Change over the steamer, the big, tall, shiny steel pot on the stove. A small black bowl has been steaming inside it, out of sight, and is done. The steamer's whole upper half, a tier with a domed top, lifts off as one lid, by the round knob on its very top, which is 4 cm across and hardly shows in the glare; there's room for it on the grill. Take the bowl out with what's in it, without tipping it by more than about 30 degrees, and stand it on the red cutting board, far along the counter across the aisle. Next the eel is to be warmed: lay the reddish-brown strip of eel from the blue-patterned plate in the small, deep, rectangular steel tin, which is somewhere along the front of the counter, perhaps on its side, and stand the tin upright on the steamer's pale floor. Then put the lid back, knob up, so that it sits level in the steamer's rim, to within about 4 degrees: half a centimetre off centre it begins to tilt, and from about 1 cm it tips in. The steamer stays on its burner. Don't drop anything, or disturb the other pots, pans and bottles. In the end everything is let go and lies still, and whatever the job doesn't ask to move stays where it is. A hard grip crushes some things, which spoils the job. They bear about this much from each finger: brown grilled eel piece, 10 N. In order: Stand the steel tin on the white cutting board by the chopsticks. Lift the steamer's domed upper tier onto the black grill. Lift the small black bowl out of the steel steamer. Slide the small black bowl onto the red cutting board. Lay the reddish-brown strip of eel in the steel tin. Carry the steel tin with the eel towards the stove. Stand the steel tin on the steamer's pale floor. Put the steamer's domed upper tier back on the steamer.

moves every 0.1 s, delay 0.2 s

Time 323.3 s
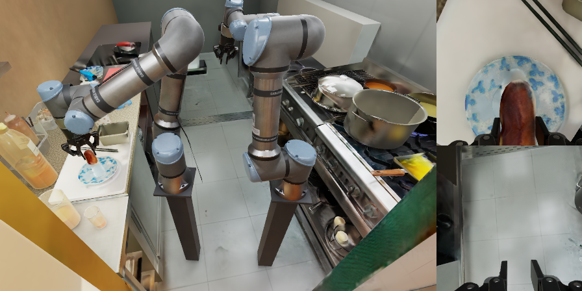C543 R506625546486595529599511510028 L360667408500600500577500564040

hold
L500500501
L499500504500498500500
L498500508500495500500
L497500513500492500500
L496500518501488500500
L495499523500485500500
L494499529500482500500
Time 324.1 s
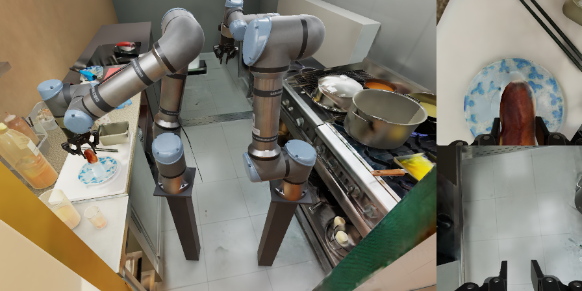C543 R506625546486595529599511510028 L360667410500600500575500567040

L494499534500479500500
L494500538500477500500
L494500542500475500500
L495500545500473500500
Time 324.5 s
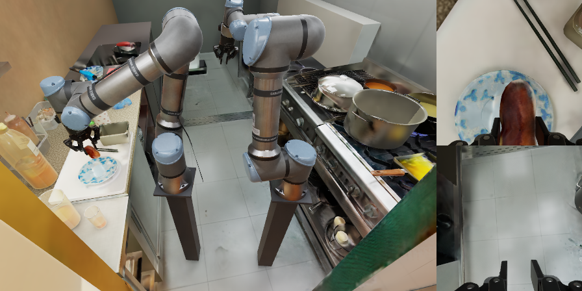C543 R506625546486595529599511510028 L358666418500600500562500578040

L496500548500472500500
L498500550500471500500
L500500552500471500500
L502501553500470500500
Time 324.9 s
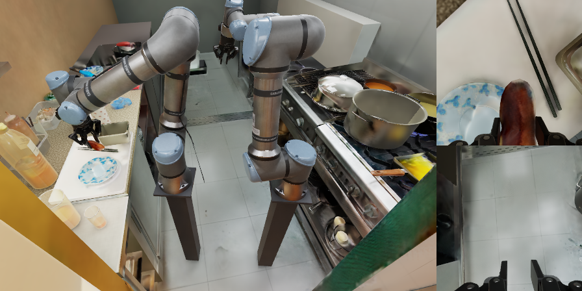C543 R506625546486595529599511510028 L357666428500600500543500590040

L503501553500471500500
L505501552500471500500
L506501550500472500500
L508501548500474500500
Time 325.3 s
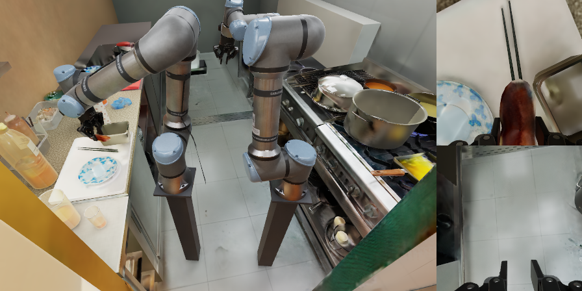C543 R506625546486595529599511510028 L358666441500600500520500598040

L508502545500475500500
L509502541500478500500
L509502537500480500500
L508502531500483500500
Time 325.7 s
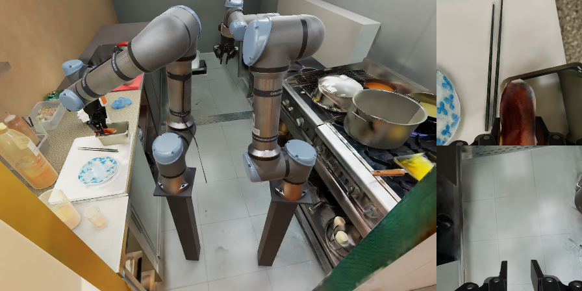C543 R506625546486595529599511510028 L360666451500600500500500600040

L507501525500487500500
L505501518500490500500
L503501512500494500500
L502501507500496500500
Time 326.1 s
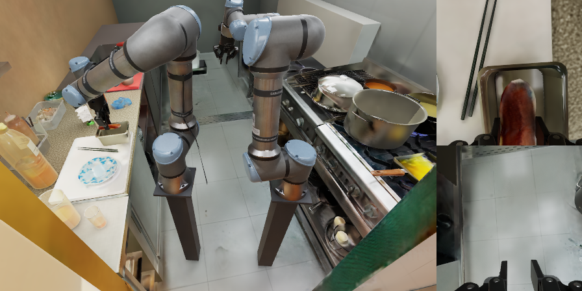C543 R506625546486595529599511510028 L362666459500600500485500599040

L501501504
L500501502
hold
hold
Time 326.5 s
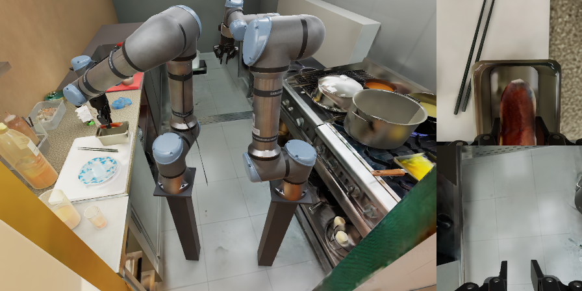C543 R506625546486595529599511510028 L362667461500600500481500598040

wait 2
L500506500
L501511500
L501515500
L502518499
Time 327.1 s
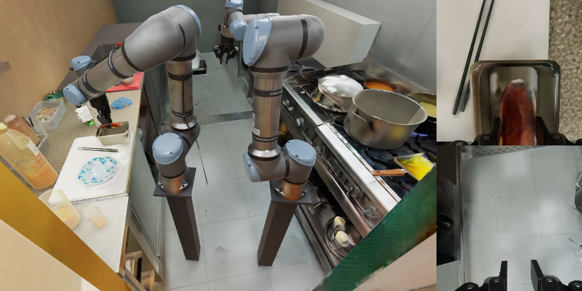C543 R506625546486595529599511510028 L362667461500600500481500598040

L502518499
L502517499
L502514499
L502513499
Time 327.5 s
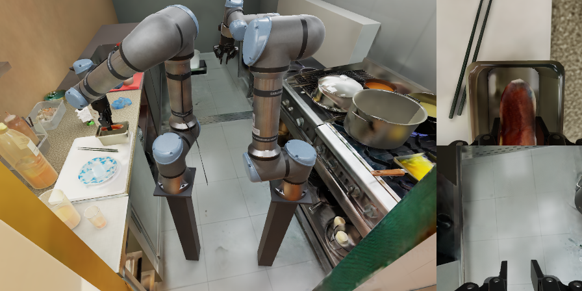C543 R506625546486595529599511510028 L362671461500600500481500598040

L502512499
L502512499
L501511499
L501510499
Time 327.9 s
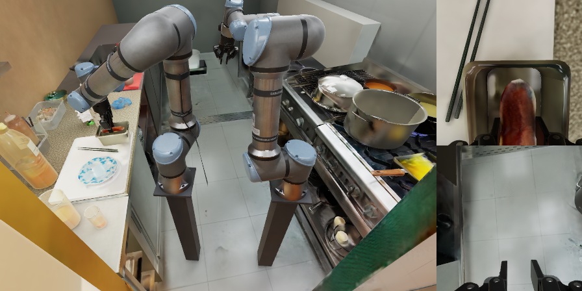C543 R506625546486595529599511510028 L362674461500600500481500598040

L501509500
L501508500
L501508499
L501507499
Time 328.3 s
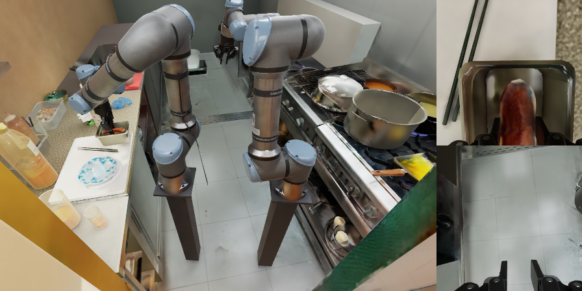C543 R506625546486595529599511510028 L362676461500600500481500598040

L501506499
L501506499
L501505499
L501505499
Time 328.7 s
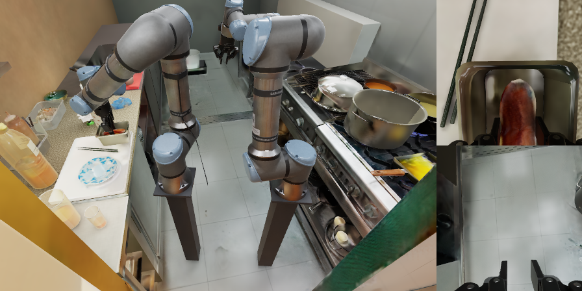C543 R506625546486595529599511510028 L362678461500600500481500598040

L501505499
L501505499
L501505499
L501505499
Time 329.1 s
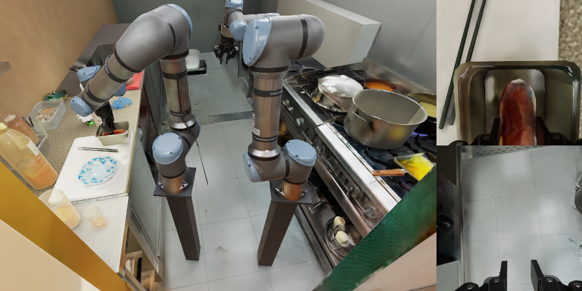C543 R506625546486595529599511510028 L362679461500600500481500598040

L501505499
L501505499
L501505499
L501504500
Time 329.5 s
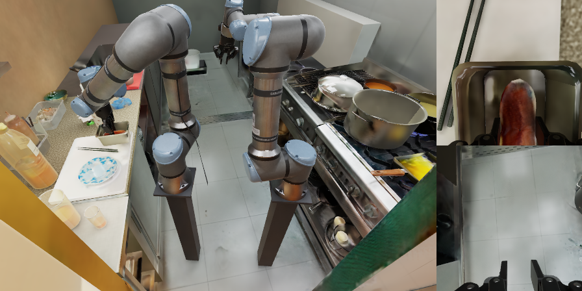C543 R506625546486595529599511510028 L362680461500600500481500598040

L501503500
L501502499
hold
hold
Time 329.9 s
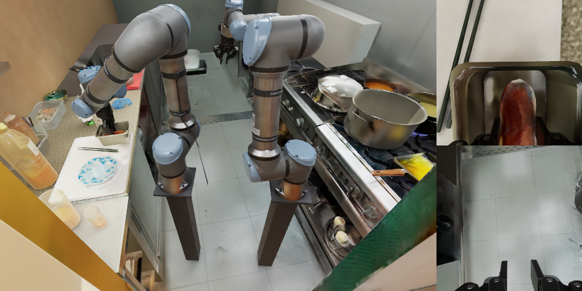C543 R506625546486595529599511510028 L362681461500600500481500598040

L501501499500500499507
L501500500500500500507
L500500500500500500507
L500500500500500500507
hold
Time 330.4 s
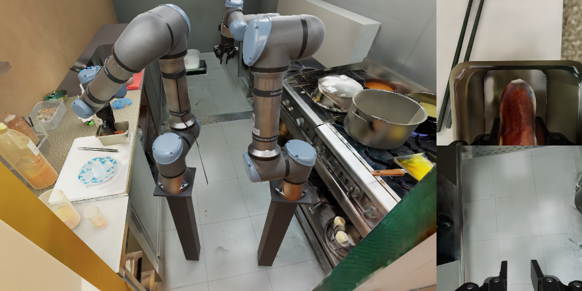C543 R506625546486595529599511510028 L363681461500600500481500598044

hold
hold
hold
hold
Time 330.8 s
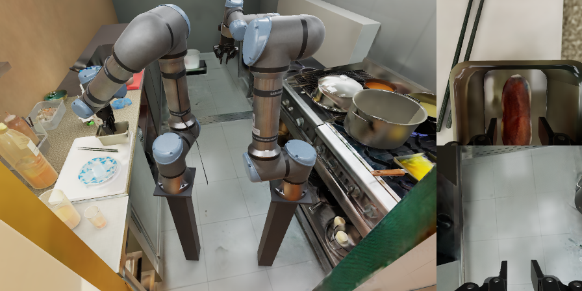C543 R506625546486595529599511510028 L363681461500600500481500598047

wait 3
L500494500
L500488500
L500482500
L500477500
L500478500
L500477500
L499476500
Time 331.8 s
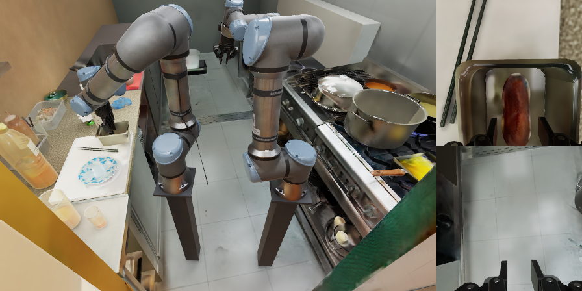C543 R506625546486595529599511510028 L363677461500600500481500598047

L499475500
L499474500
L499476500
L500482500
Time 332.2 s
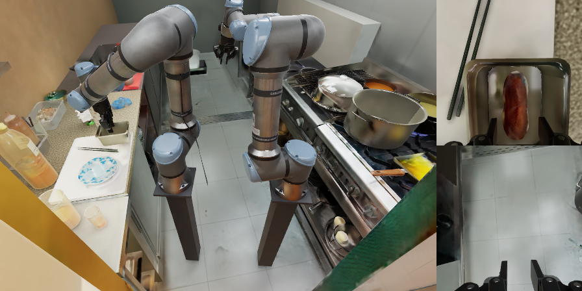C543 R506625546486595529599511510028 L363672461500600500481500598047

L500488500
L500493500
L500496500
L500498500
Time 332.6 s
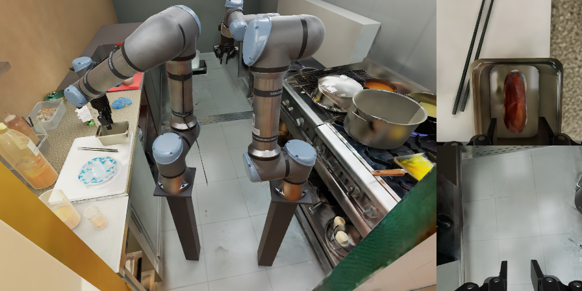C543 R506625546486595529599511510028 L363668461500600500481500598047

hold
hold
hold
hold
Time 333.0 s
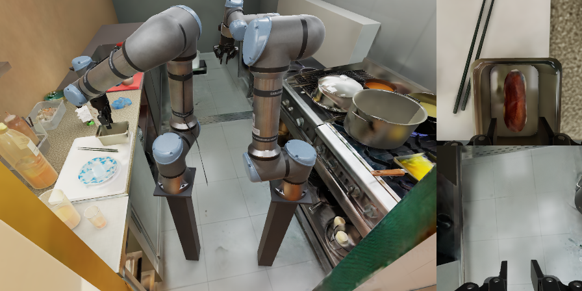C543 R506625546486595529599511510028 L363667461500600500481500598047

hold
L499500500500501500500
L498500500500504500500
L497500500500507499500
L495500500500512499500
L493500499500517498500
L492500499501522498500
L490500499501527498500
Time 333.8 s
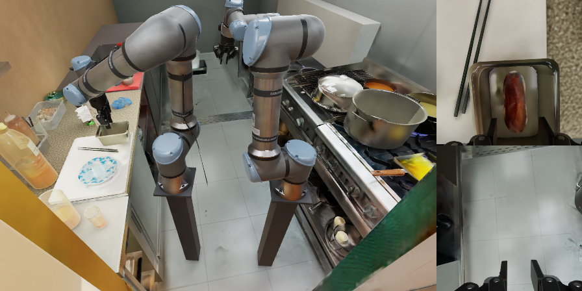C543 R506625546486595529599511510028 L362667461500600500486500599047

L489500498501531498500
L487501498501534497500
L486501498501537497500
L485501498502539497500
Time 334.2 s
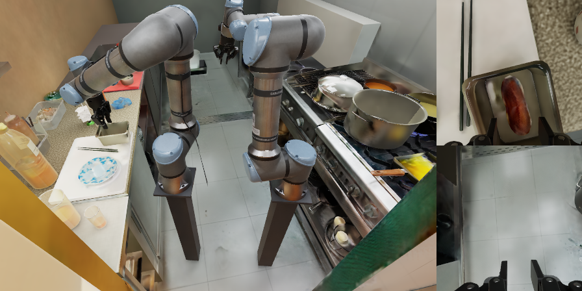C543 R506625546486595529599511510028 L360667461501600500508500600047

L484501497502541497500
L484501497502543497500
L484501497503544497500
L484501497503544497500
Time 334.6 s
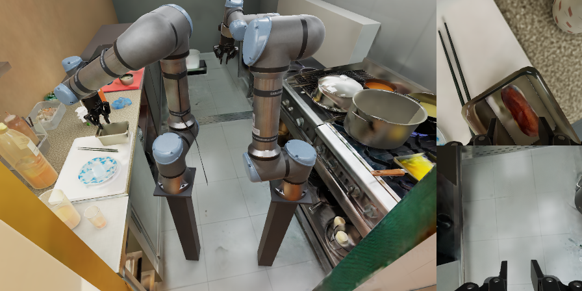C543 R506625546486595529599511510028 L356667460504600501543498590047

L484501496503543497500
L484501496504542497500
L485501496504541497500
L486501496504539497500
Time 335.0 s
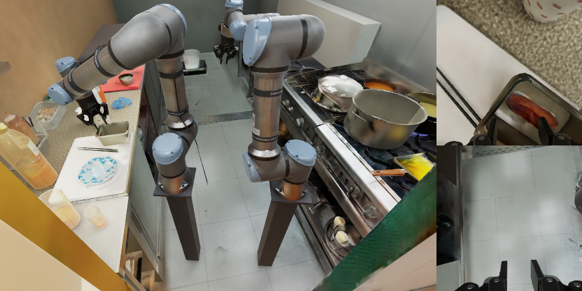C543 R506625546486595529599511510028 L352667459507600501573494569047

L487501497504536498500
L488502497503533498500
L489502497503529498500
L491502497503524499500
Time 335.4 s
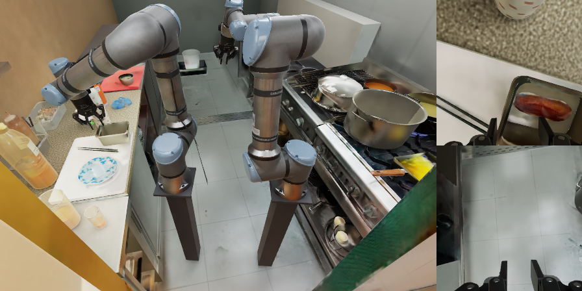C543 R506625546486595529599511510028 L348667459509600502590491542047

L493501498502519499500
L495501498502514499500
L497501499501509499500
L498501499501505499500
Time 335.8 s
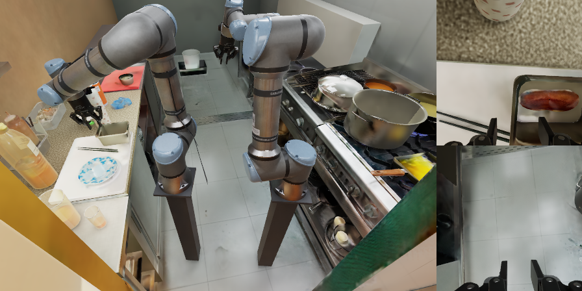C543 R506625546486595529599511510028 L346667458510599502596490525047

hold
hold
hold
hold
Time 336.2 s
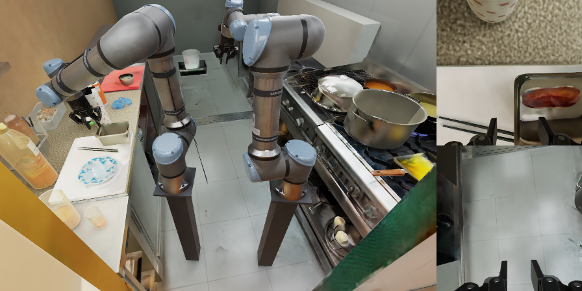C543 R506625546486595529599511510028 L346667458511599502598489519047

hold
hold
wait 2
L501506501500500500485
L502512501500500500485
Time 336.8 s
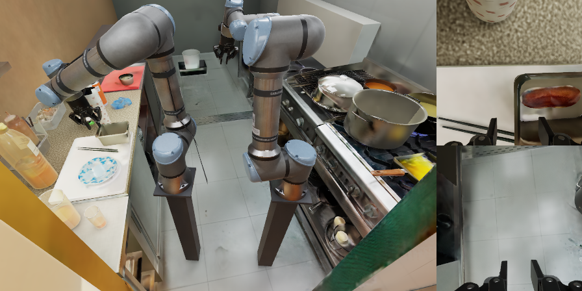C543 R506625546486595529599511510028 L346667458511599502598488519047

L502516501500500500485
L504520501
L504522501500500500495
L504522501
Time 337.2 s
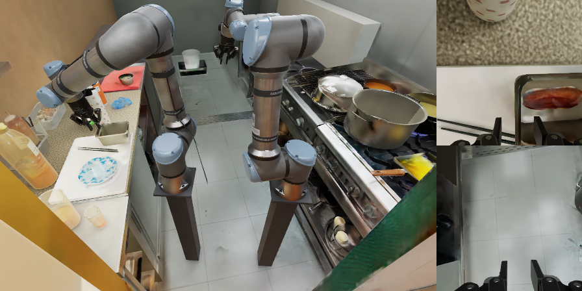C543 R506625546486595529599511510028 L346670458511599502597488519031

L503519501
L503516500
L502511500500500500468
L502507500500500500468
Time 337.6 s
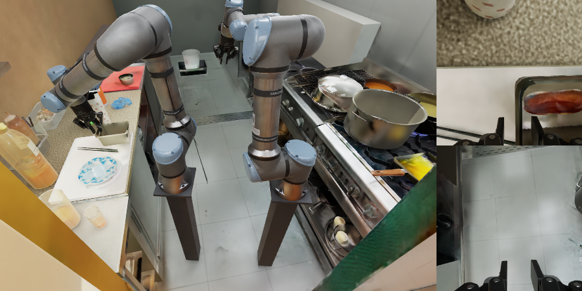C543 R506625546486595529599511510028 L346675458511599502597488519031

L501504500500500500468
L501502501
L501502501500500500478
L501501501500501500492
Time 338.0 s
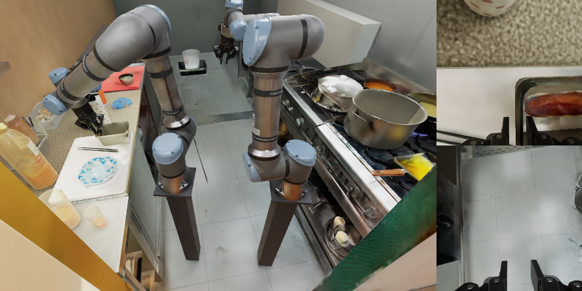C543 R506625546486595529599511510028 L347676458511599502597488519008

L501501500500501500491
L501501500500501500491
hold
hold
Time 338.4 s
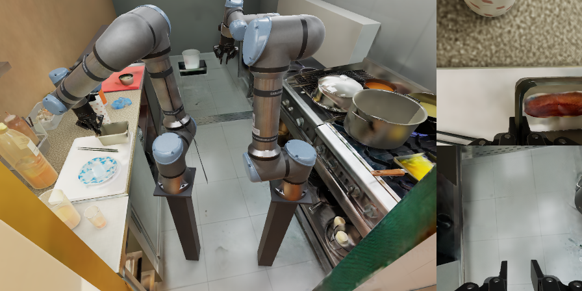C543 R506625546486595529599511510028 L346676458511599502598489519008

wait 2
L506497500
L511493500
L515488500
L517485500
L517482500
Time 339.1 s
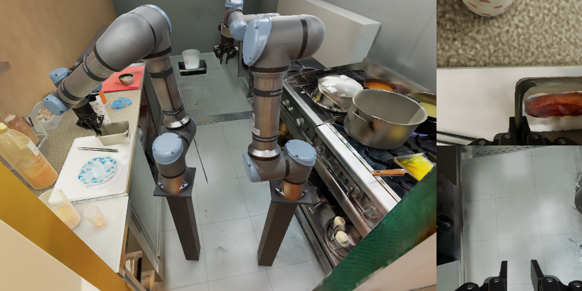C543 R506625546486595529599511510028 L347676458511599502598489518008

L517483500
L517486500
L517490500
L517493500
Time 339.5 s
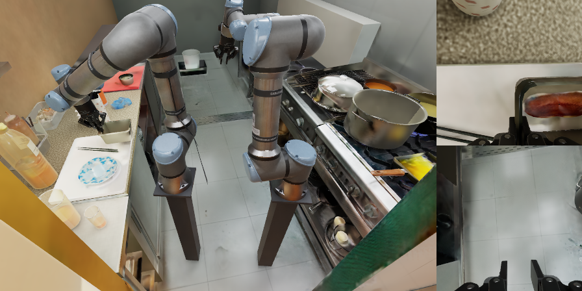C543 R506625546486595529599511510028 L352672458511599502598488518008

L516495500
L515496500
L514496500
L513496500
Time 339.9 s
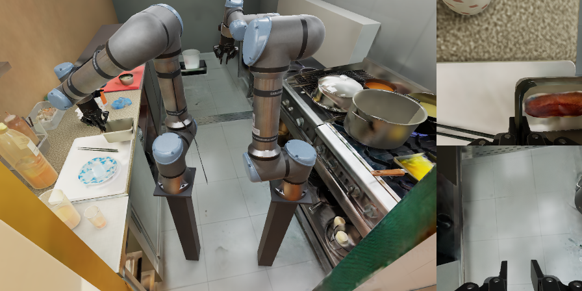C543 R506625546486595529599511510028 L355671458511599502598488518008

L512497500
L510497500
L509497500
L508497500
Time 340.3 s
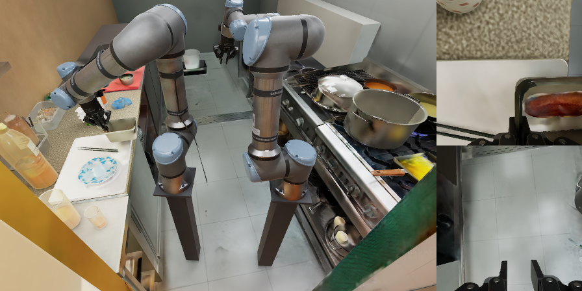C543 R506625546486595529599511510028 L359670458511599502598488518008

L508498501
L507498501
L507498501
L506498500
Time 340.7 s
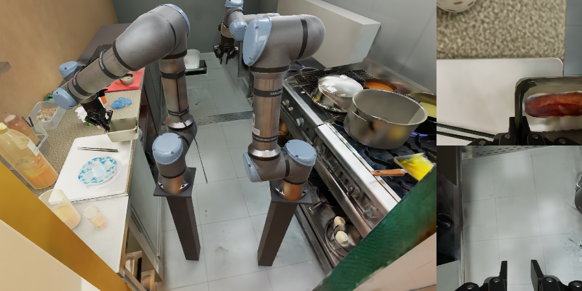C543 R506625546486595529599511510028 L360670457511599502598488518008

L505498500
L505498500
L505498500
L505498500
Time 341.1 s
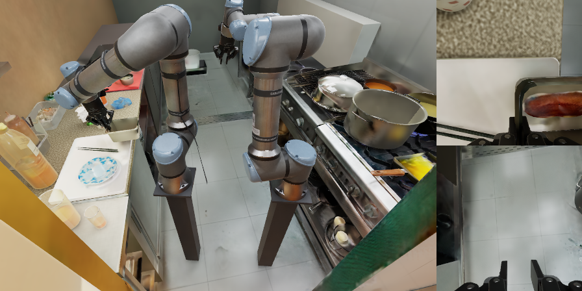C543 R506625546486595529599511510028 L362670458511599502598488518008

L505498500
L505498500
L505498500
L505498500
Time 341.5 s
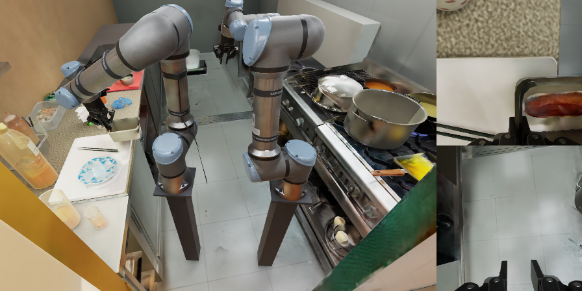C543 R506625546486595529599511510028 L363669457511599502598488518008

L505498500
L504498500
L503499501
L502499501
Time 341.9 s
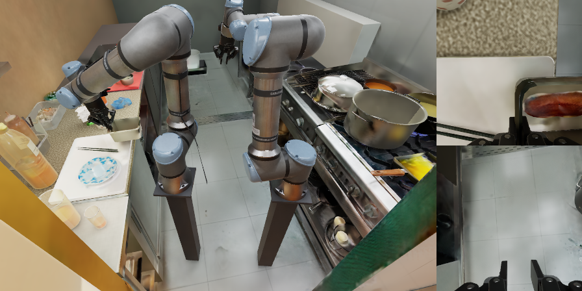C543 R506625546486595529599511510028 L364669457511599502598488518008

hold
hold
hold
hold
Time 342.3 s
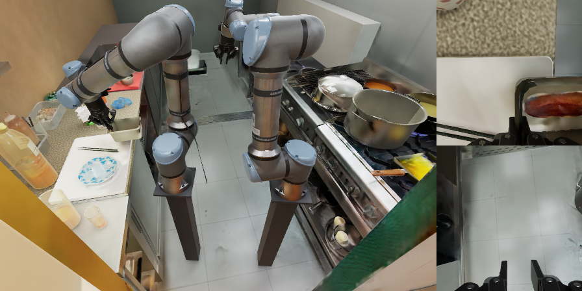C543 R506625546486595529599511510028 L364669458511599502598489518008

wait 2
L500499504
L503495516
L507490534
L514483557499501501491
L525477581
L539471603499502501491
L557466620
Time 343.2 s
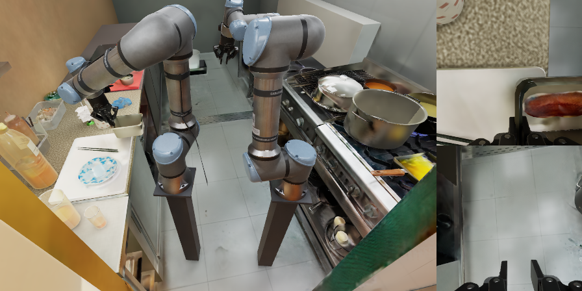C543 R506625546486595529599511510028 L367666467511599502598489518008

L549472597
L566469604500502501491
L585467609500503501491
L572473587
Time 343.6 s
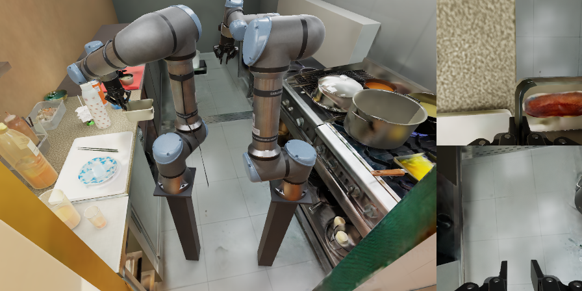C543 R506625546486595529599511510028 L377659490510599501598490517008

L594470594
L572478568
L595473575501502500491
L617470577501502499491
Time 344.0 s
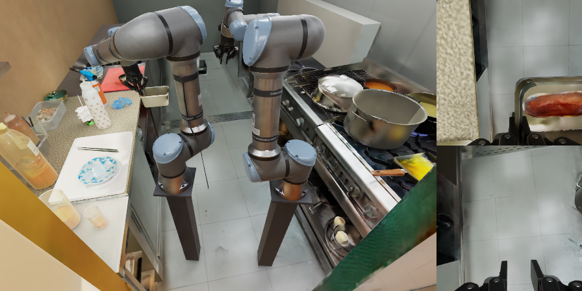C543 R506625546486595529599511510028 L399651515509600501598491515008

L599475562
L617473561500502499491
L626472554500502499491
L601478540
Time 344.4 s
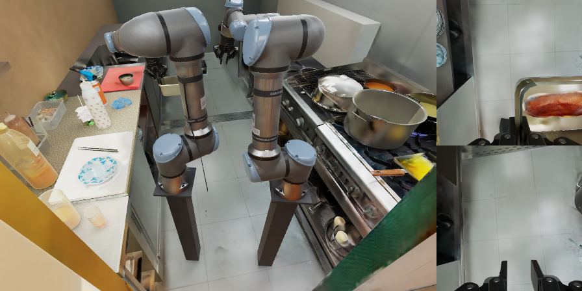C543 R506625546486595529599511510028 L420646530510600502599490513008

L607478535500502499491
L604480527
L597482521
L579485515
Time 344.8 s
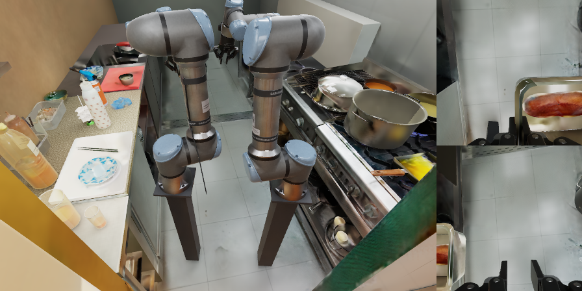C543 R506625546486595529599511510028 L447640540511599501599489512008

L554490509
L532494505
L517497503
L508499502
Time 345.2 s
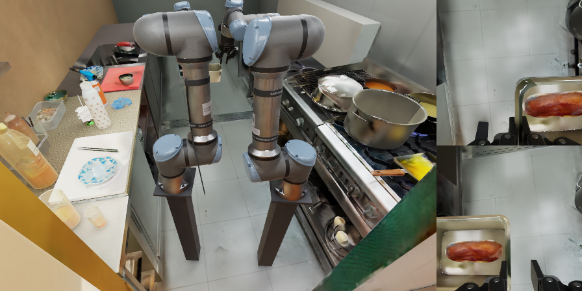C543 R506625546486595529599511510028 L468636544511599501599489511008

L503500502
hold
L497501501
L497501500
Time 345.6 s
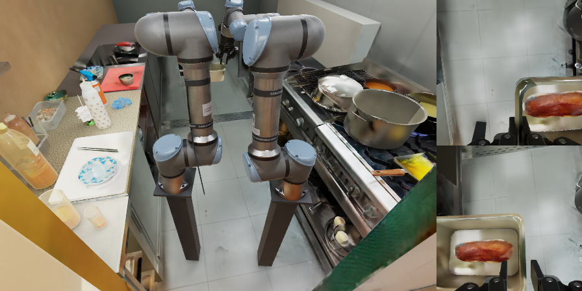C543 R506625546486595529599511510028 L470635545511599501599489511008

L497501500
L497501500
L498501499
L499501499
L500500499
hold
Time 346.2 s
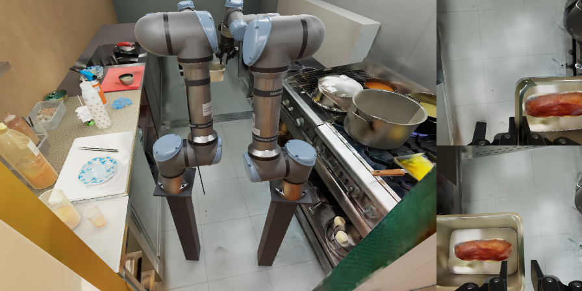C543 R506625546486595529599511510028 L470636545511599501599489511008

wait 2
R500505502
R500509504
R499512505
R499515506
R499515506
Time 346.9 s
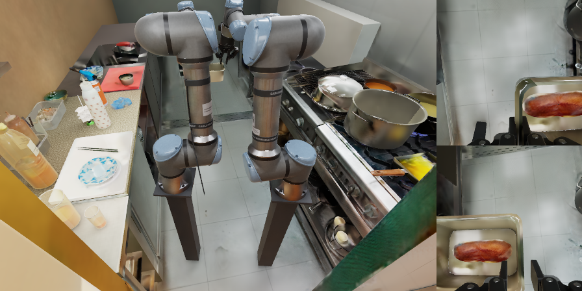C543 R506626546486595529599511510028 L470636545511599501599489511008

R499514505
R499513505
R500512504
R500511504
